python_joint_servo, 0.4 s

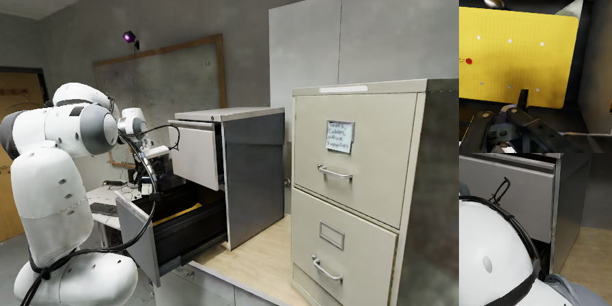R joints 28 -4 8 -113 -5 109 -39, 444 303 383, 4 -8 -100, -97 23 -6, 83. Camera -184 -539 760, 81 53 -24, 54 -84 -5
arm.servo_j([0.490, -0.062, 0.145, -1.969, -0.083, 1.898, -0.675])
arm.gripper.move(0.083)

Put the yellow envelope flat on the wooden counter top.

arm.servo_j([0.502, 0.040, 0.158, -1.846, -0.156, 1.813, -0.612])
